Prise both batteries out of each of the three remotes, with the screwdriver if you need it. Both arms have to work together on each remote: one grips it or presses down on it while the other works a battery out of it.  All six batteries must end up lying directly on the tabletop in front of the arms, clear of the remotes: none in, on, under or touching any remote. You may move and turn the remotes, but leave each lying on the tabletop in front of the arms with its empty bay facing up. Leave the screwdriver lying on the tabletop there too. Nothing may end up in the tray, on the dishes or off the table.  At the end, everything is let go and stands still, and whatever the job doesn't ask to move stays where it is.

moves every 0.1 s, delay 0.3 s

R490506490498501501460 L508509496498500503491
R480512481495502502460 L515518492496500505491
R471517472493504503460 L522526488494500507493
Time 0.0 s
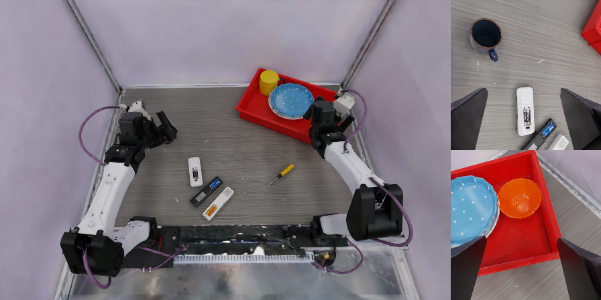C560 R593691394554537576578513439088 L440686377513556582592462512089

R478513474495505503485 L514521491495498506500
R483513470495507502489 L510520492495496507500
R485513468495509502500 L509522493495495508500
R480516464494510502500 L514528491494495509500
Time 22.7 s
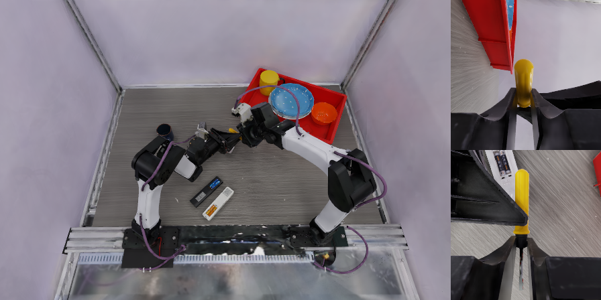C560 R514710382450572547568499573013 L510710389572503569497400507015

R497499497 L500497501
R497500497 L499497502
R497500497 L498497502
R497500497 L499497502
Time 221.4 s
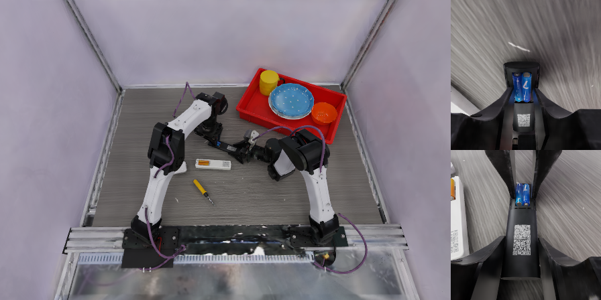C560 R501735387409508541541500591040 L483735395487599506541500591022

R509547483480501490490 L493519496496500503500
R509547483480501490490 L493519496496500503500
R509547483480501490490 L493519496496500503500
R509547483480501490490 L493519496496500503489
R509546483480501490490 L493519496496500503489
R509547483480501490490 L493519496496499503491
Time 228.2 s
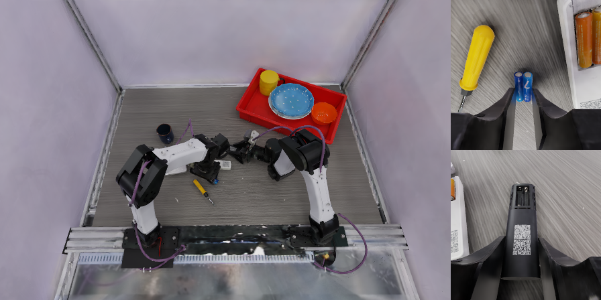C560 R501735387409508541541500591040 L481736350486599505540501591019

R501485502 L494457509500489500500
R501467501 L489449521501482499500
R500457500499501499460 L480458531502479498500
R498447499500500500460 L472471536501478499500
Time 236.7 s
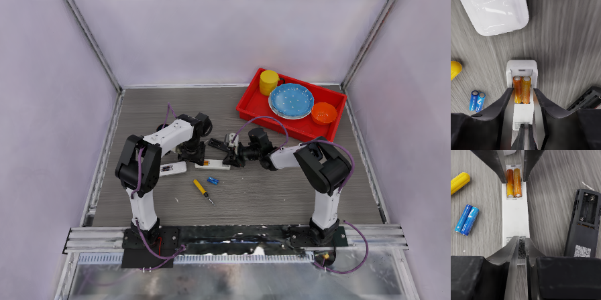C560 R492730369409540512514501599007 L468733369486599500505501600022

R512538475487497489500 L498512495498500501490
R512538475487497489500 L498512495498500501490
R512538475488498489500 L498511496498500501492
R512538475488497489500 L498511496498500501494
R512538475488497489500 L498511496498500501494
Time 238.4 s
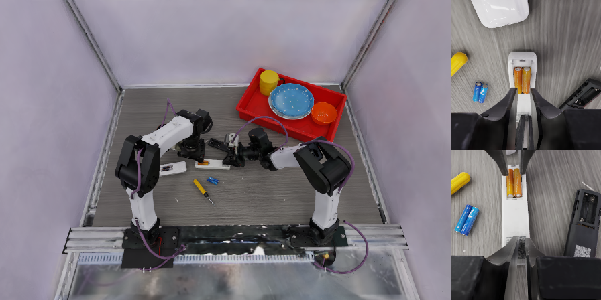C560 R492730369409540512514501599007 L468728369485599498505503600020

R512538475487497490500 L501488501
R512537475487497490500 L501493501
R512537475487497490500 L500498500
R512538475487498489500
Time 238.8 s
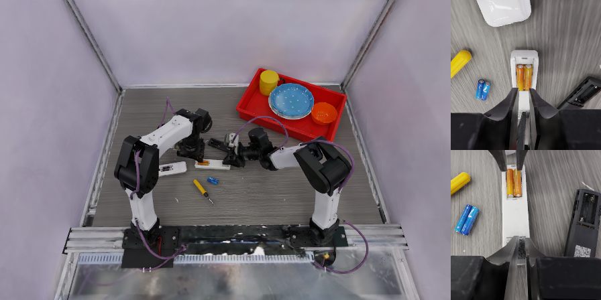C560 R492730369409540512514501599007 L468726369485599498505502600012

R512538475487498489500 L500502500
R512538475488498489500
R512537475487497490500
R512537475487497490500
R512537475487497490500
R512538475487498489500
R512538475488498489500
R512538476488498489500
R512537475487497490500
R512537475487497490500
R512537475487497490500
R512538475487498489500
R512538475488498489500
R512538475488498489500
R512537475487497490500 L501508501500501500520
R512538475487497490500 L502514501501501499520
R512538475487497490500 L503518502501501499514
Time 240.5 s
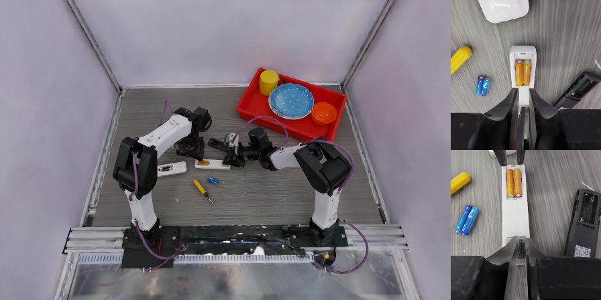C560 R492730369409540512514501599007 L468724369486599499505501600012

R512538475487497489500 L502520500
R512538475487498489500 L503517502
R512538476488498489500 L502517500
R512538475487498489500 L501518498
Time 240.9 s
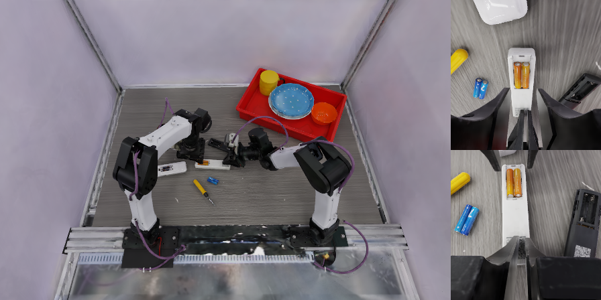C560 R492730369409540512514501599007 L468726369486599500505500600031

R512538475487497490500 L500518496
R512537475487497490500 L500515495498501501500
R512537475487497490500 L499512494497501501500
R512538475487498489500 L499510495497501501500
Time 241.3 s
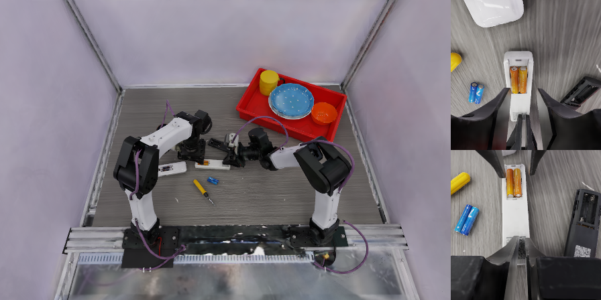C560 R492730369409540512514501599007 L469729370487599502505499600031

R512538475488498489500 L499509495497501501500
R512538475488498489500 L500509495497501501500
R512537475487497490500 L500508495497501501500
R512537475487497490500 L499508495497501501500
R512538475487497489500 L500507495
R512537475487498489500 L500505496
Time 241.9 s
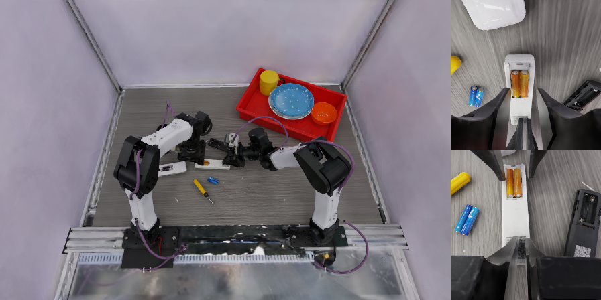C560 R492730369409540512514501599007 L469730370487599502505499600031

R512538475488498489500 L501502498
R512537475487497490500
R512537475487497490500
R512538475487497490500
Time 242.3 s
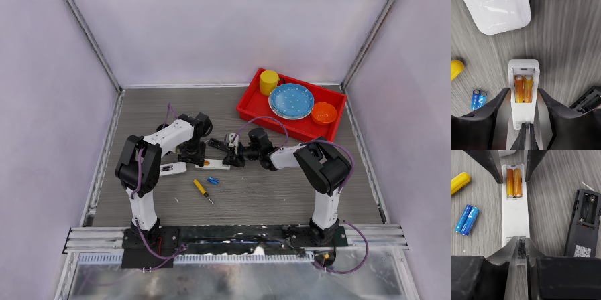C560 R492730369409540512514501599007 L468732368486599499505501600031

R512538475487498489500 L500500500500500500490
R512538476488498489500 L500500500500501500490
R512538475487498489500 L500502500500501500493
R512537475487497490500 L500505500
R512537475487497490500 L500508499
R512537475487497490500 L500510499
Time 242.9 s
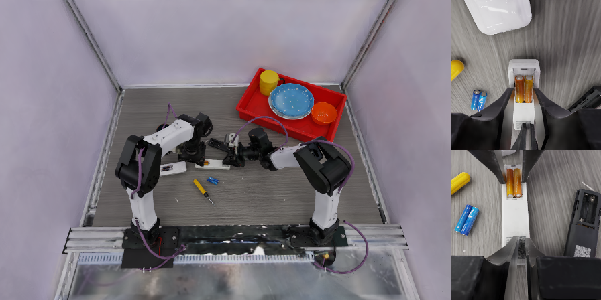C560 R492730369409540512514501599007 L468732368485599499505502600022

R512537475487498489500 L499511499
R512538475487498489500 L498512497499501501500
R512538475487498489500 L498512496
R512537475487497490500 L498512496
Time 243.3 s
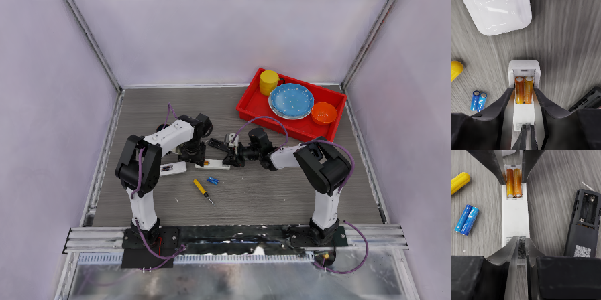C560 R492730369409540512514501599007 L468733368486599499505501600022

R512538475487497490500 L498512496
R512537475487497490500 L498512496
R512538475487498489500 L498512496498500501490
R512538476488498489500 L498512496498500501490
R512538475487498489500 L498512496498501502491
R512537475487497490500 L497512497498500502493
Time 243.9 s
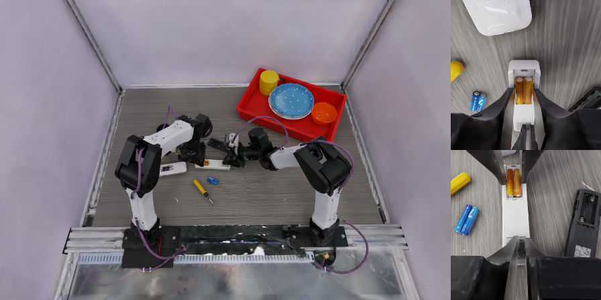C560 R492730369409540512514501599007 L468733368486599500505501600021

R512537475487497490500 L498512497498500502493
R512537475487497490500 L497512497498500502493
R512538475487498489500 L499500498498500501490
R512538476488498489500 L499489499499500501490
R512538476488498489500 L500478499499500500504
R512537475487497490500 L500467500
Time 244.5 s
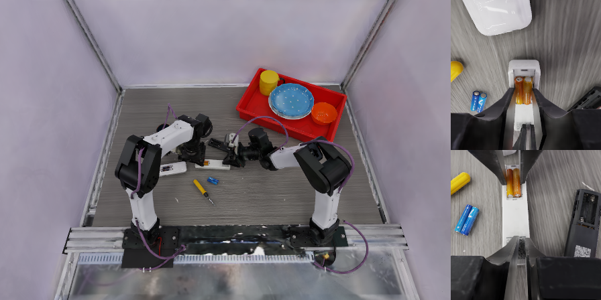C560 R492730369409540512514501599007 L468733368486599500505501600019

R512537475487497490500 L500469500
R512538475487497489500 L500475500501500500490
R512538475487498489500 L499483498
R512538475487498489500 L500485499501500499504
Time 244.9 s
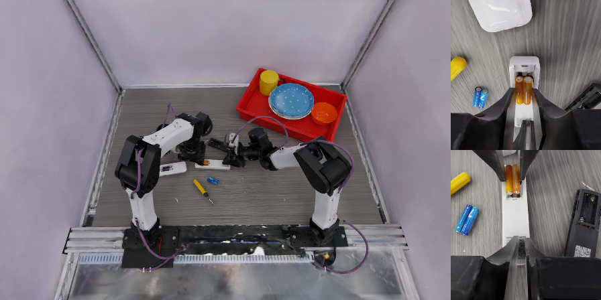C560 R492730369409540512514501599007 L469730368485599499505502600019

R512537475487498489500 L500485501
R512537475487497490500 L501485502
R512537475487497490500 L501485503503500499490
R512537475487497490500 L502487504503500498490
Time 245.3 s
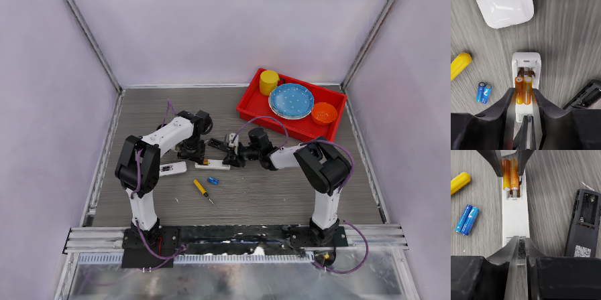C560 R492730369409540512514501599007 L468729368485599497506504600019

R512537475487498489500 L501492503502500499504
R512538476487498489500 L500498501
R512538476487498489500 L500502500
R512537475487497490500 L500503500499500500490
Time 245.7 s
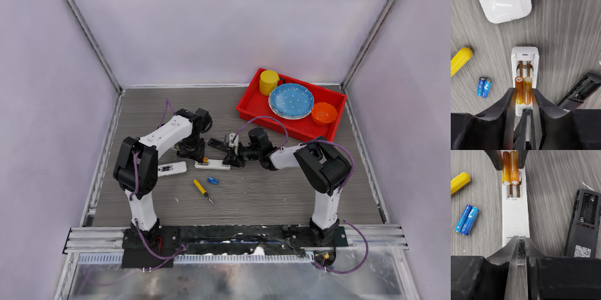C560 R492730369409540512514501599007 L469725368485599499506502600019

R512537475487497490500 L500503501
R512538475487497489500 L500503501500500500504
R512538475487498489500 L501503500
R512538475487498489500 L501503500
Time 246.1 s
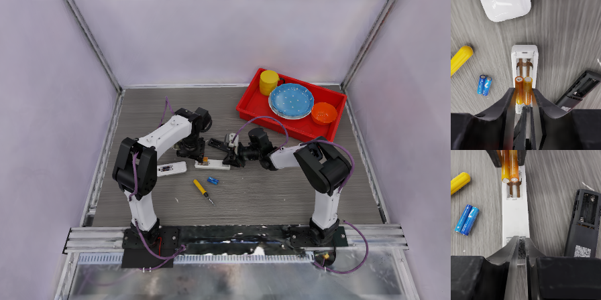C560 R492730369409540512514501599007 L469724368486599500506501600019

R512538475487498489500 L500503501500500500490
R512538475487497490500 L500502501
R512537475487497490500 L500502501500500500504
R512537475487497490500 L501502500
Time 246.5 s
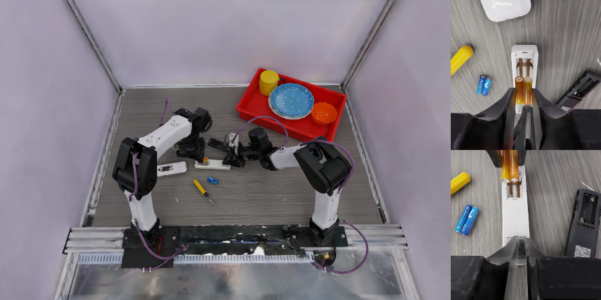C560 R492730369409540512514501599007 L469724368486599500506501600019

R512538475487498489500 L500502500
R512538476487498489500 L500502500500500500490
R512538475487498489500 L500502500
R512537475487497490500 L500502499499500500504
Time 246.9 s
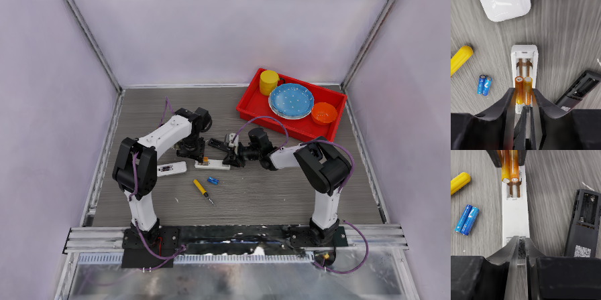C560 R492730369409540512514501599007 L469724368486599500506501600019

R512537475487497490500 L499502499
R512537475487497489500 L499502499
R512538475487498489500 L489503488499501501490
R512538475487498489500 L478503478
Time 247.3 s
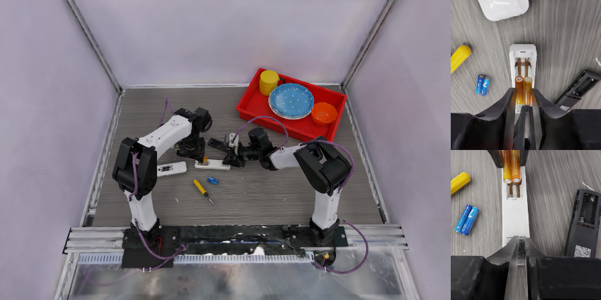C560 R492730369409540512514501599007 L469724369486599500506500600019

R512537475487498489500 L472503472499501501504
R512537475487497490500 L467495471
R512537475487497490500 L466491476505499498500
R512538475487497489500 L468493477504500498490
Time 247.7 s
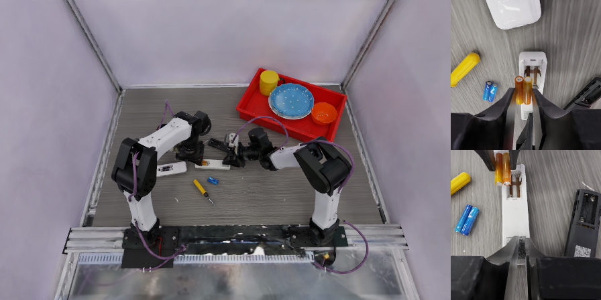C560 R492730369409540512514501599007 L466727364484599497507504600019

R512537475487498489500 L467496475503500499490
R512538475487498489500 L468498474503501499504
R512538475487498489500 L469500474
R512538475487497489500 L473505478
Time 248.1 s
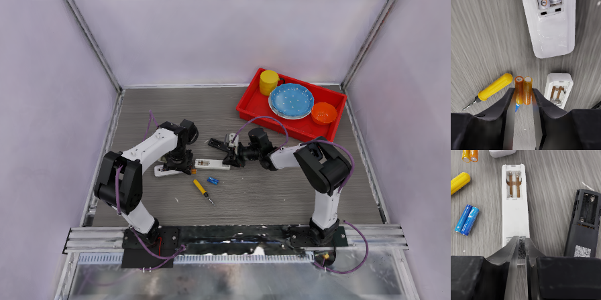C560 R492730369409540512514501599007 L456726355485599498506503600019

R512537475487497490500 L479510485502501500490
R512537475487497490500 L484515489
R512538475487497489500 L489512493501501501504
R512538475487498489500 L493510499
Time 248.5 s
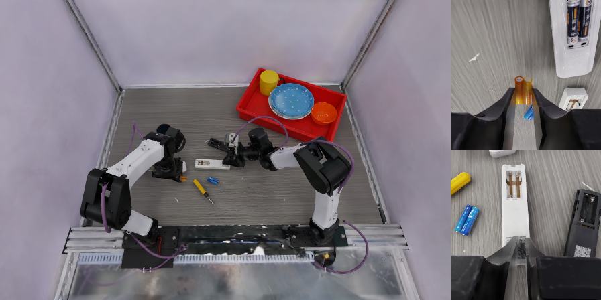C560 R492730369409540512514501599007 L447727347486599499506502600019

R512538475487498489500 L496509502504500500500
R512538475487498489500 L496510502503500500490
R512537475487497490500 L495510502
R512538475487497490500 L496509503502499500504
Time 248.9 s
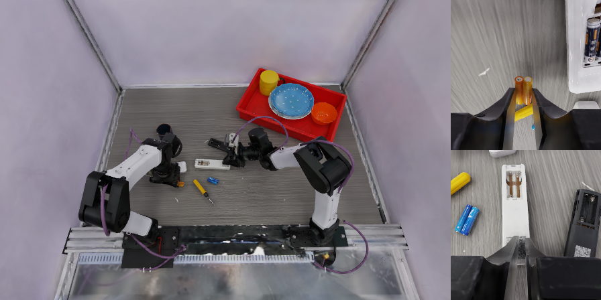C560 R492730369409540512514501599007 L445731344486599497507504600019

R512537475487497489500 L496510502
R512538475487498489500 L496511500
R512538475487498489500 L496510499500499501490
R512537475487498489500 L496507499
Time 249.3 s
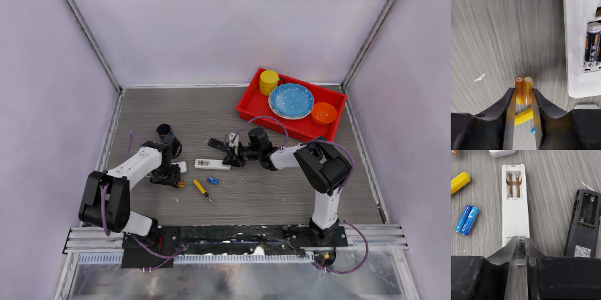C560 R492730369409540512514501599007 L445734345487599499507502600019

R512537475487497490500 L496504499500499501504
R512537475487497489500 L496503499
R512537475487497490500 L495503498
R512538475487498489500 L495503498500499501490
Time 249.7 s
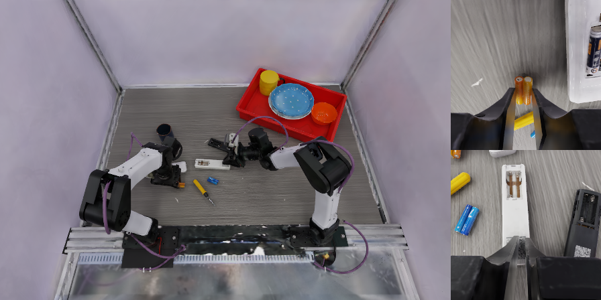C560 R492730369409540512514501599007 L445735345487599500507501600019

R512538475487498489500 L496503498
R512538475487498489500 L497501499500500501504
R512537475487497490500 L498500501
R512537475487497490500 L498499501
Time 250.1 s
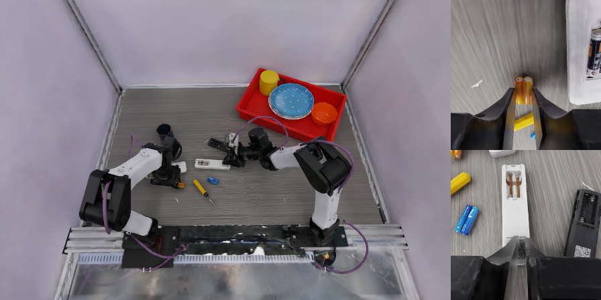C560 R492730369409540512514501599007 L444736345487599500507501600019

R512537475487497489500 L498499501501500501490
R512538475487498489500
R512538475487498489500 L499499501500500501504
R512538475487498489500
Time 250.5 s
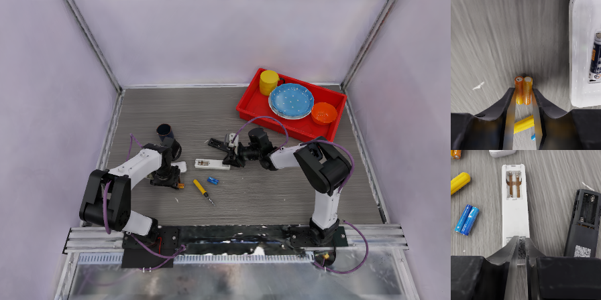C560 R492730369409540512514501599007 L444736344487599499507502600019

R512537475487497490500
R512537475487497490500 L500499500500500500490
R509528481490498492500 L501499500500500500515
R506519487494499495500 L501499500500500500515
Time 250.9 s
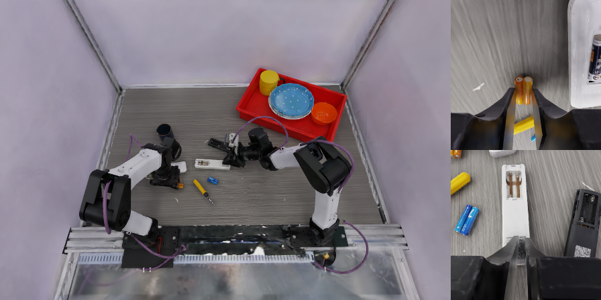C560 R492730369409540512514501599007 L444736344486599500507501600019

R503510493497499497500 L501484500500499500513
R500502498499500500500 L501469500500498500500
R500486498 L492456510501492500500
R500470498 L484449519501486500500
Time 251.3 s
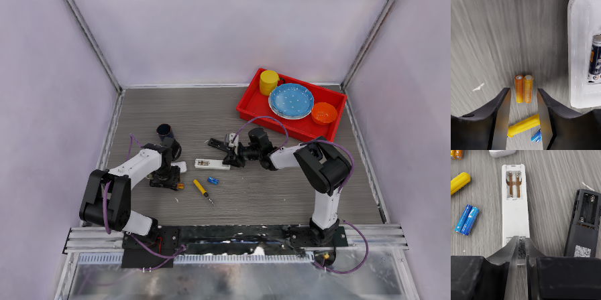C560 R492730369409540512514501599007 L444736344486599499507502600032

R495462496499498500506 L474464525500484500500
R488454497501496501506 L469482525497484500500
R481451499503495504505 L468497524495487500500
R468463496503493505500 L475508520496491500500
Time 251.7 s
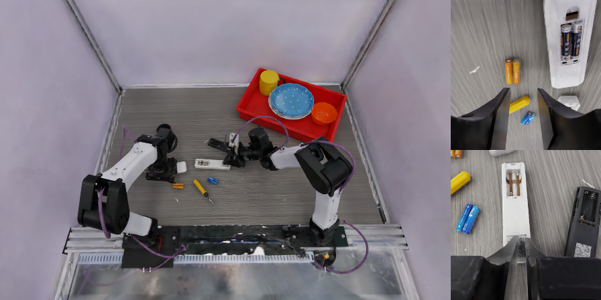C560 R493730368410542512515503599008 L441725350487599502500498600032

R457474490502490506500 L482511519498495500500
R450481488502488507500 L488513517500497500500
R446488490502488508500 L493509516
R447491491502488508500 L496504514503499500500
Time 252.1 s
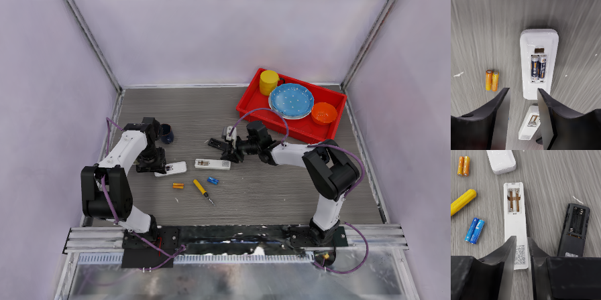C560 R491721370409541512514502599013 L432723357486599496485502599032

R446486493503488510500 L499498512504500500500
R444480493504487511500 L499497510504500500500
R442477492505486513500 L500497508
R443478490505485512500 L500497508
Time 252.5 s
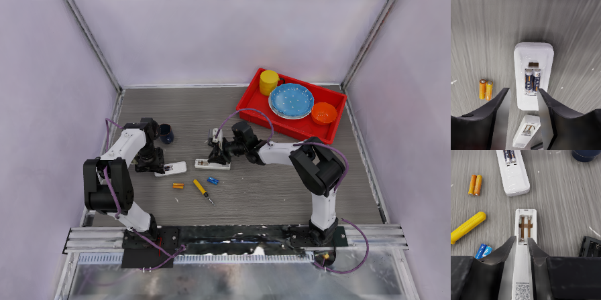C560 R476722367408538504505503600013 L429727359486599493482504598032

R444482487504485512500 L499497507
R444485486504485512500 L499497505
R449486486503485512500 L500498503
R463497487503488510500
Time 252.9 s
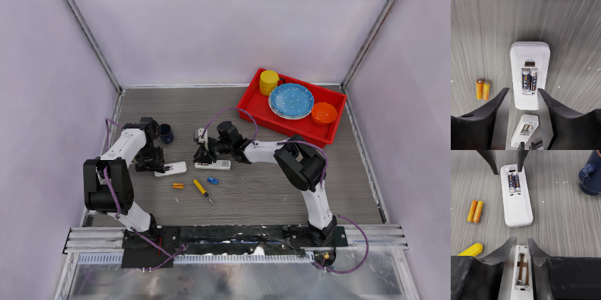C560 R461721367405532497497501600013 L429727360486599495482502598032

R478508489502491508500
R488510490502493507500
R490508491503493506500
R492505491503493506500
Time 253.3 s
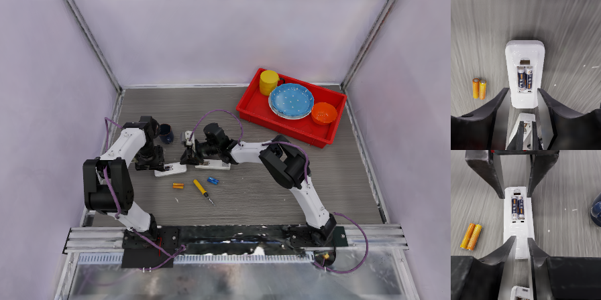C560 R449723366404528490489499599013 L429727361486599497482501598032

R492503490503493506500
R494503489502494504500
R497507488500495501500
R501516486497495498500
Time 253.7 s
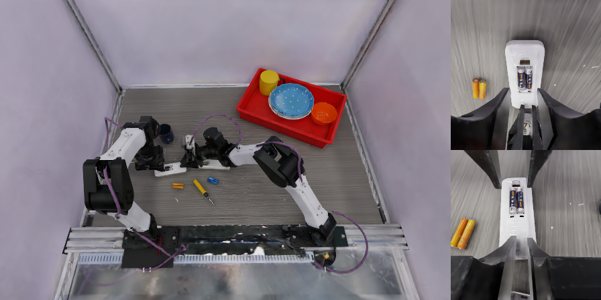C560 R448730366404526489488499599013 L429727361486599497482501598032

R503522485495496495500
R504527484494496494500
R505529484493496493500
R507533483492496492500
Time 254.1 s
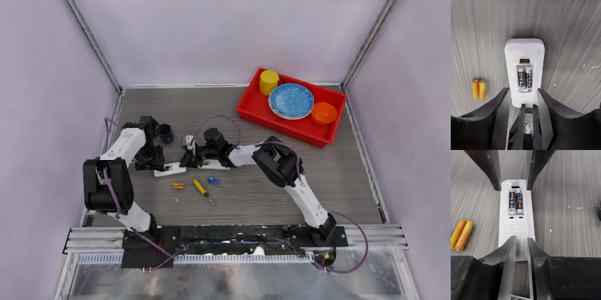C560 R447730367404524489488497599013 L429727361486599497482501598032

R508535482492496491500
R509538481491496490500
R510541481490497489500
R511544480490497488500
R512546479489497488500
R512547479489497488500
R512546479489497488500
R512546480489497487500
R512546479489497487500
R512547480489497487500
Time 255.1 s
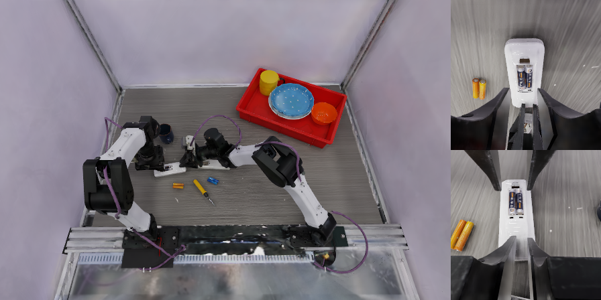C560 R447730367403524489488497599013 L429727361486599497482501598032

R512546479489497487500
R512546479489497487500
R512546479489497487500
R512546479489497487500
R512546480489497487500 L498504502
R512546480489497487500 L497508503501498500500
R512546480489497487500 L496510504
R512546479489497487500 L496512504
R512546479489497487500 L496514501
R512546479489497487500 L497517498
R512546479489497487500 L497520495497498500500
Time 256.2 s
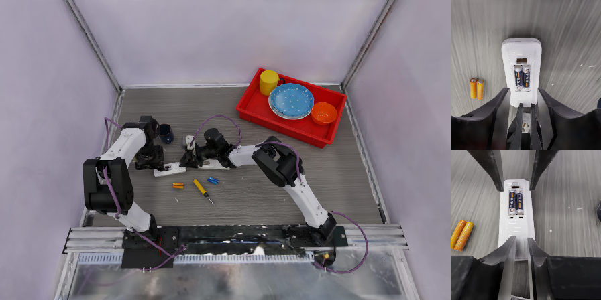C560 R447730367403524489488497599013 L429726362486599498482499598032

R512546479489497487500 L497520491496499500500
R512546480489497487500 L497517490495499500500
R512546479489497487500 L498514491496499500500
R512546479489497487500 L498512492496499500500
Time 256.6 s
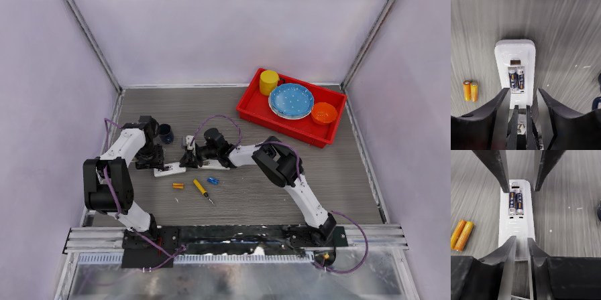C560 R447730367403524489488497599013 L429728363486599500482497598032

R512546479489497487500 L498512492496499500500
R512546479489497487500 L498512493496499500500
R512546479489497487500 L498512493496499500500
R512546480489497487500 L498511493497499500500
R512546480489497487500 L499507495
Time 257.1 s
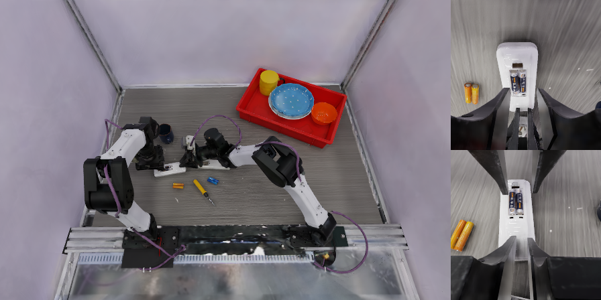C560 R447730367403524489488497599013 L429729363486599499481498598032

R512546479489497487500 L499503499
R512546479489497487500
R512546479489497487500 L500499502
R512547480489497487500
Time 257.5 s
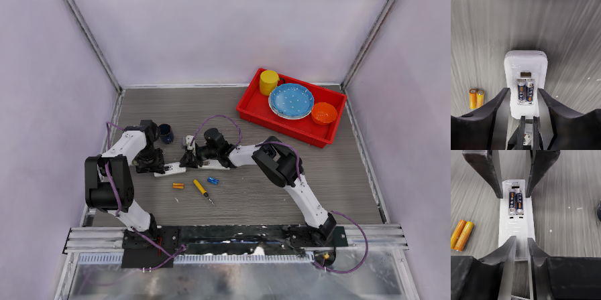C560 R447730367403524489488497599013 L428732360486599496481502598032

R512546480489497487500
R512546479489497487500
R512546479489497487500 L500499500500500500489
R512546479489497487500 L500499500500500500489
R512546480489497487500 L500503500500500500492
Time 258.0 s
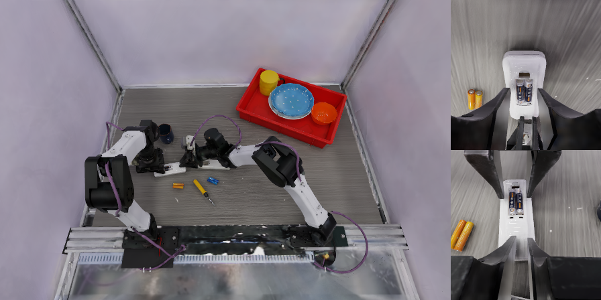C560 R447730367403524489488497599013 L428732361486599496481501598032

R512546480489497487500 L500506500
R512546479489497487500 L500509500
R512546479489497487500 L500512498
R512546479489497487500 L500511497498500500500
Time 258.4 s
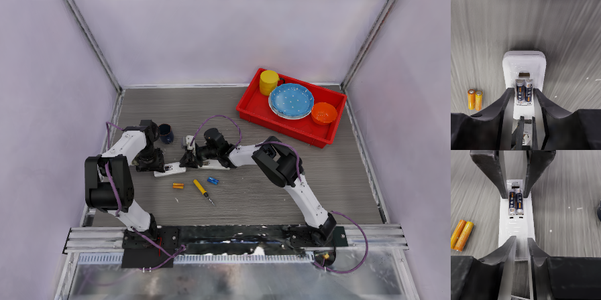C560 R447730367403524489488497599013 L428732361486599497481501598022

R512547479489497487500 L499511495
R512546480489497487500 L499511495497500500500
R512546479489497487500 L500511495497500500500
R512546479489497487500 L500511495497500500500
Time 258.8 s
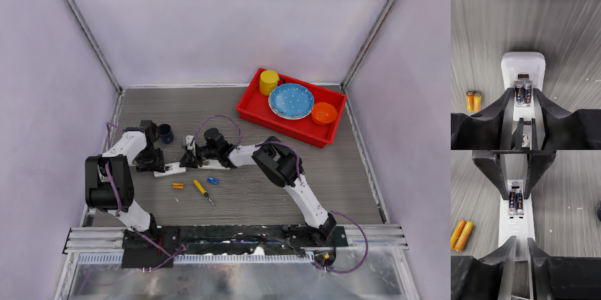C560 R447730367403524489488497599013 L428733361486599497481500598022

R512546479489497487500 L499511495
R512546480489497487500 L499511495497500500489
R512547479489497487500 L500511495497500500489
R512546479489497487500 L500511495497500500491
R512546479489497487500 L499511494497500500494
R512546479489497487500 L499511494497500500494
R512546479489497487500 L499511494497500500494
